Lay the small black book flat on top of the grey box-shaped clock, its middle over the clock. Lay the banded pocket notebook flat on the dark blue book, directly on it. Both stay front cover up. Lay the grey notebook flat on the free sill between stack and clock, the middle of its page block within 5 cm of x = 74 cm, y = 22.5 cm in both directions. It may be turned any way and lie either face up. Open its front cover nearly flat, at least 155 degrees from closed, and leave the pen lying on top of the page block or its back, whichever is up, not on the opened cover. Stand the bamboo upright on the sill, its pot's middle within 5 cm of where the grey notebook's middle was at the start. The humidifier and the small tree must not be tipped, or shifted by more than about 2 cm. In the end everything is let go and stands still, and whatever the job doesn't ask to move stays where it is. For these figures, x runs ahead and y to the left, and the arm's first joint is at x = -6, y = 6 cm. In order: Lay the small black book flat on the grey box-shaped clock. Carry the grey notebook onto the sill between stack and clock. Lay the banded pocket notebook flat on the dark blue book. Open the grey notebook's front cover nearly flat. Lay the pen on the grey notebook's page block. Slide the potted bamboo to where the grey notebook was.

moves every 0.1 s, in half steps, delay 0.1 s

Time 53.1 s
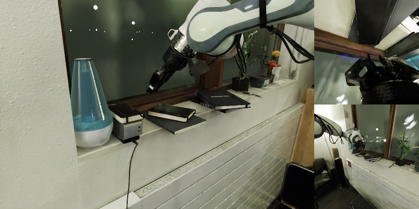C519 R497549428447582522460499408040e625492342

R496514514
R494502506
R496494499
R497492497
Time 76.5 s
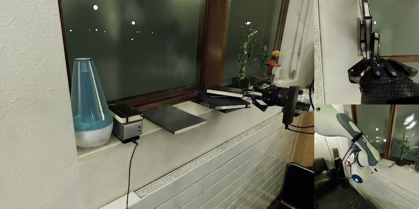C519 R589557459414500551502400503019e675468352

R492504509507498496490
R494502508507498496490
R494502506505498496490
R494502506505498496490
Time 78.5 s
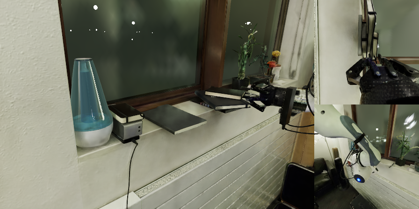C519 R588557461414499551500400499032e675470354

R502500493
R502500493
R502500493
R502498493
R502498493
R500500494
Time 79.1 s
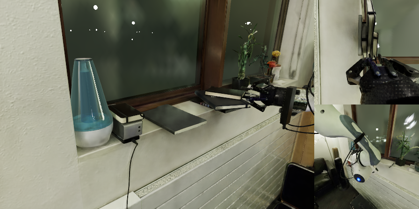C519 R588557461414500551500400500032e675469354

R500500494
R501502496
hold
hold
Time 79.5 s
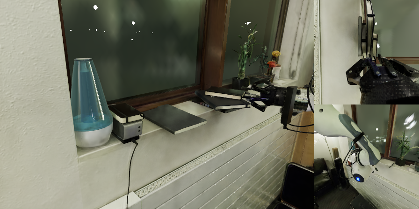C519 R588557460414501551499400501032e675469353

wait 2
R527498487
R552498471
R557498469
R561488462506498498500
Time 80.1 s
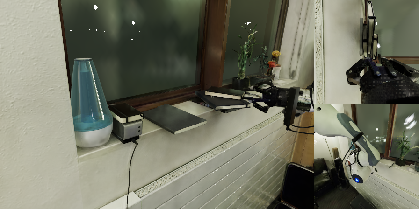C519 R592558458414502551498400502032e676467351

R559482454507494496500
R539472452512486486500
R521464454516480478500
R501456458520476471500
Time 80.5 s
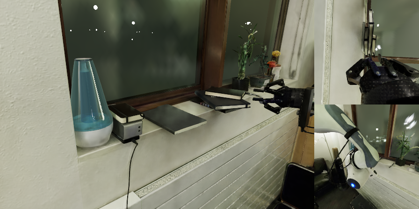C519 R599556452411506546492400497032e678463346

R492456461521474466500
R486458462521474462500
R483460466521474462500
R479460467521474462500
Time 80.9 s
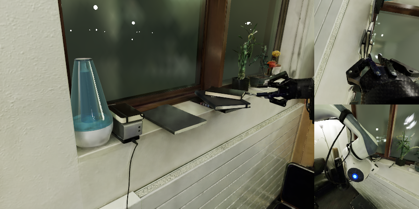C519 R598550446408518534475405484032e677459338

R476462470521474462500
R473462473521474460500
R471464476521474460500
R465466475521474460500
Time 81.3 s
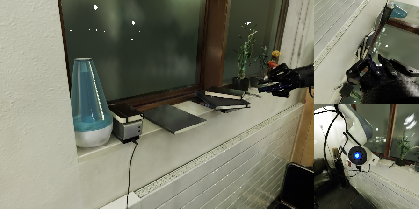C519 R596546441409533525461413471032e676456331

R462470474520474462500
R456476472520476462500
R453480471520476462500
R447484471521476460513
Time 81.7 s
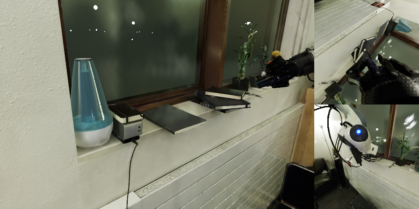C519 R591542436415549518448426457032e675454324

R440486471521478460513
R433492469519478460510
R427496467518480459500
R420506465518480459500
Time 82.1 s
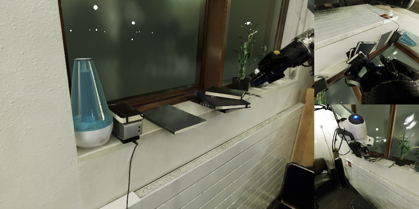C519 R582540429428568514438447442044e673453320

R413510464519482460500
R431512476512488473500
R428516479511488474500
R427522481512488471500
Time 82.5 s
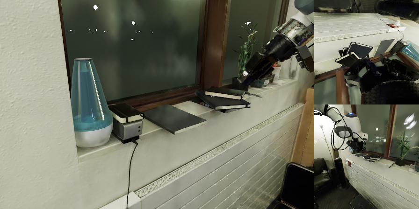C519 R572540422441579516434465433044e670453318

R434522489509490474500
R422526485509488474500
R415528483509488470500
R426528490507490477500
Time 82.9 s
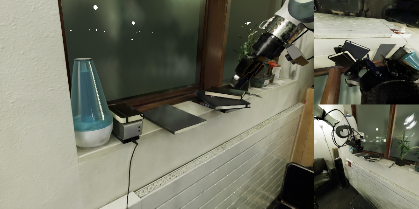C519 R565541418453586520434480428044e668454319

R422528485507490475500
R427530487506490473500
R433528488506490471500
R449526497500492481500
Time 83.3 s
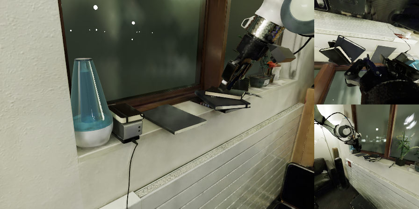C519 R553543413465590525436496423044e664456323

R456524501499494484500
R466526506498494482500
R468526506500496481500
R468524504499496484500
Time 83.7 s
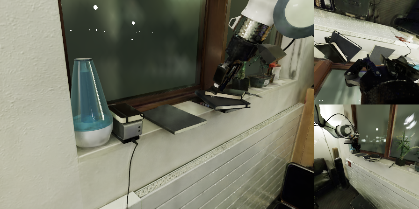C519 R549544411470592526438502422044e661457326

R470524503500496485500
R474524504498496486500
R477524505498498486500
R477526505498498486500
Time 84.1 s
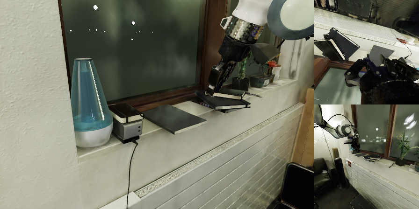C519 R545544409475593528440507421044e659459327

R479524507498498488500
R484524509497498490500
R489524512498498492500
R493522513496500493500
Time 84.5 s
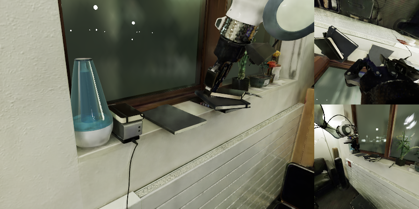C519 R543545408477593528441510420044e657460329

R495522512496500493500
R495522510496500493500
R495520510
R494514506
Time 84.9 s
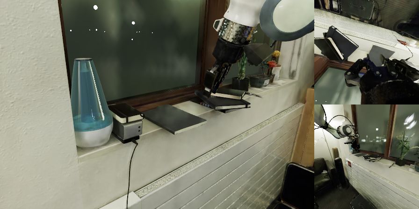C519 R543546409479594528441510420044e656461330

R495506504
hold
R502496499
R504496499
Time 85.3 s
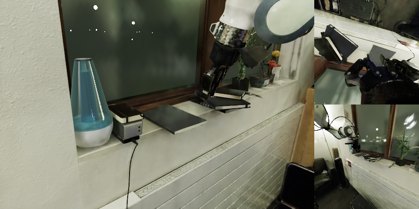C519 R542548410480594527441510420044e654462332

R506498498
R505498496
R505498496
R505498496
R506498498
R506498498
R506498498
R506498498
R505500496
R505500496
R505502496
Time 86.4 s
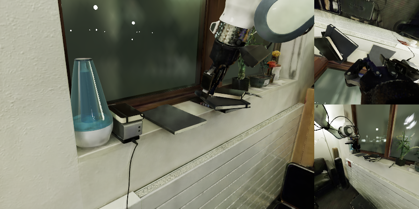C519 R542547410480594527441510420044e655462332

hold
hold
hold
hold
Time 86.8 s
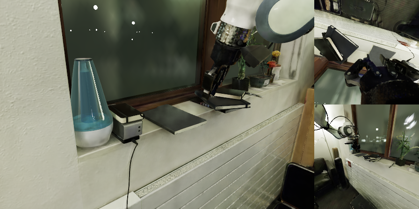C519 R543547410481594527441511420044e655462331

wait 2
R498516501493488492500
R498532501486476483500
R496544501480468475500
R487552504473464475500
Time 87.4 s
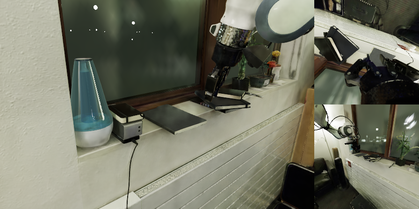C519 R545549409485596524448513416044e654462332

R476556503471462474500
R470560503469462474500
R468560504469462474500
R466560505469464474500
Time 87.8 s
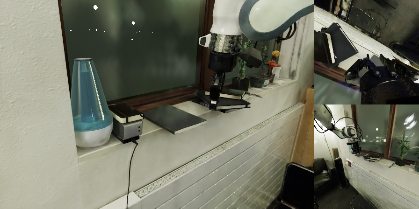C519 R548557409500599510469510405044e648469340

R466562506472470479500
R465566509479476486500
R470570512487486492500
R475568512492492496500
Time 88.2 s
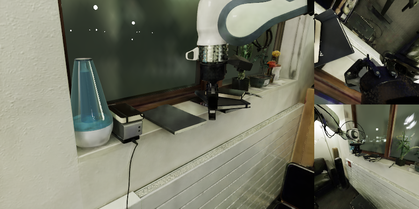C519 R546565408508600500483502402044e642477346

R481552512
R476540512
R468530512
R469522514
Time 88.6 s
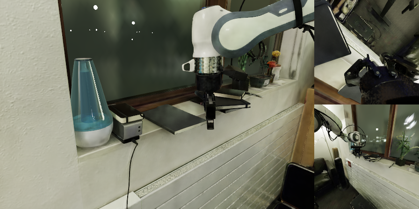C519 R545572407511599497485499401044e639481348

R466518517
R467516521
R467514523501500502500
R469512527500498500500
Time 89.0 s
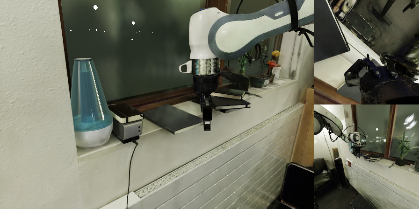C519 R543573408510600498486500401044e638484349

R470512526
R470512526500496500500
R474514523
R479514519
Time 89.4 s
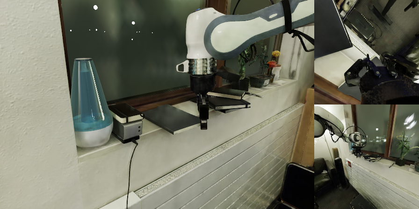C519 R541573410510600498487500401044e636486350

R481514514
R483514514
R485514513
R487512511
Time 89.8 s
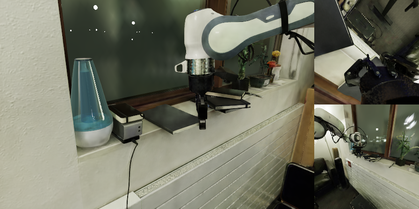C519 R540574411510599498488499401044e635488350

R488506510
R490500509
R492498507
R492496507
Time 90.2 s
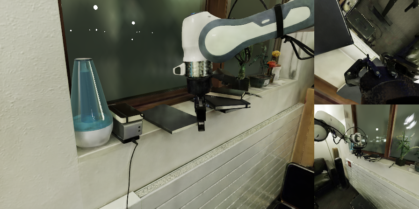C519 R539575411511599497488499401044e633490351

R489492506
R486486502
R486472502
R484460503
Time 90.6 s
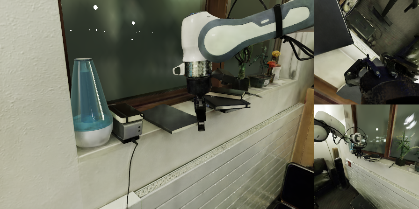C519 R539575411512599497488499401044e633491351

R481446500502500508500
R479440498503500510500
R474436496504500513500
R470432493505500517500
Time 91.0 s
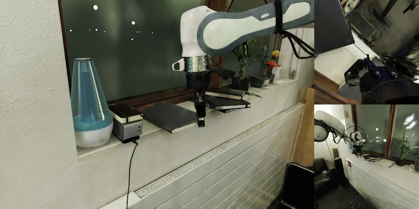C519 R539571411512599498488499401044e633490350

R465428488507500521500
R460428485505500523500
R456432480506502525500
R454440475504502526500
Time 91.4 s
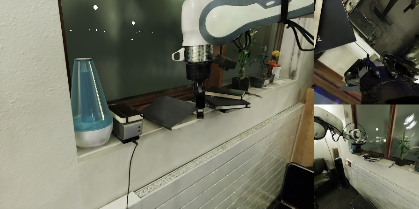C519 R537563411509600500489501401045e634488349

R452448473503502524500
R451454471503502524500
R463464470503504522509
R471472469502504520509
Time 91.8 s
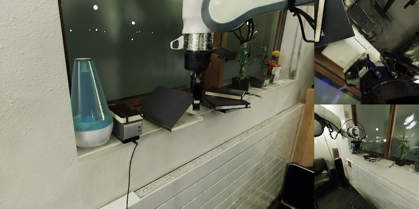C519 R532555408502600502491502400046e635484346

R483480472503506516507
R497484470502506512500
R501484470501508510500
R507484468499508511500
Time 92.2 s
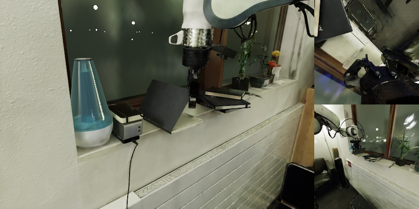C519 R529553406498600504491503400054e636482345

R512484465499508509500
R515486468498508507500
R520488471497506505500
R521490474497506503500
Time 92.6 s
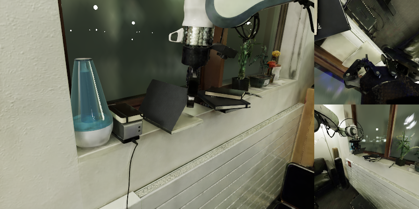C519 R528552404495600505491504401054e637480344

R522492476495506504500
R522492476495506504500
R522492476495506504500
R524496476496506501500
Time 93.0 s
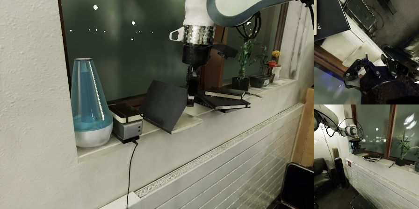C519 R528551404494600504490504401054e638479344

R522504476
R519516475
R512526479498498494500
R507528487
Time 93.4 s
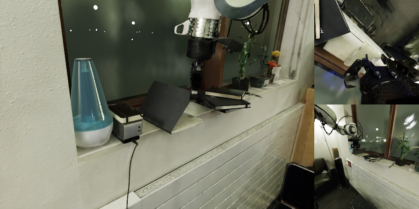C519 R530548402493600504487503401054e641476342

R501520496
R499508503
R495500506
R496498508
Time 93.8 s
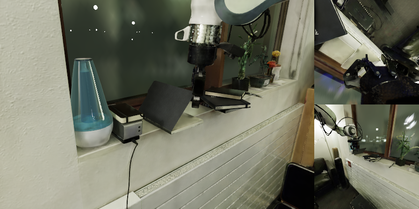C519 R531551400494600503488502401054e641475342

R495498506
R495498506
R495498506
R495498506
R495498506
R497500505
R497502503
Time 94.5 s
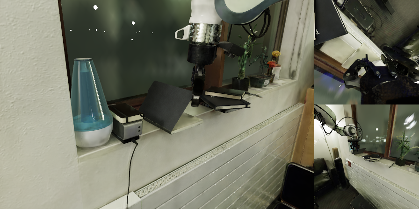C519 R531550401493600503488503401054e641475342

R499504503
R499504503
hold
hold
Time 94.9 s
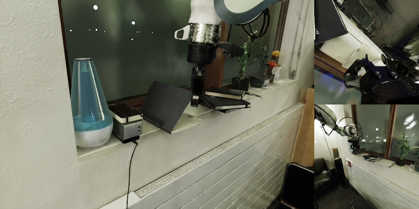C519 R530551401493600503487502401054e641476342

hold
hold
hold
hold
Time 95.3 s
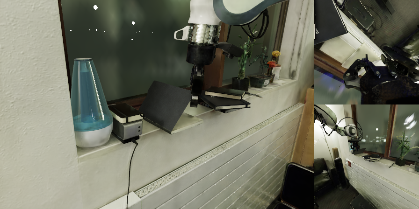C519 R530551401493600503488503401054e640476342

hold
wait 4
R494490495501500502500
R489482491502500506500
R478472484502500508500
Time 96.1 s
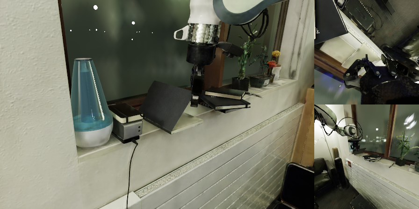C519 R530550401493600504488503401054e640476342

R472468479503502510500
R461466470504518507500
R455466464508536506500
R451472469509548508500
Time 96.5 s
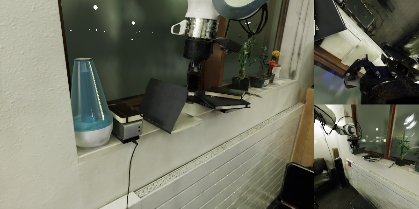C519 R526547399491599505486504401054e639476341

R450478476509554510500
R451486490509556514500
R451490503509556520500
R449494512509556522500
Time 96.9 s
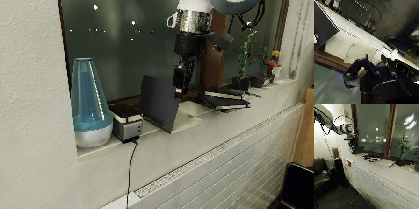C519 R519543394489599512462507408054e636476337

R448496514508556525500
R450498514508552525500
R453498511507546523500
R461500508506540519500
